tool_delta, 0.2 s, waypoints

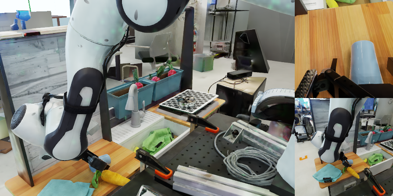R -164 534 699, 47 76 45, 69 0 -72, 80. Camera 554, 0 38 92, 100 0 0

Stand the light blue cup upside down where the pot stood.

R502503500500500500499
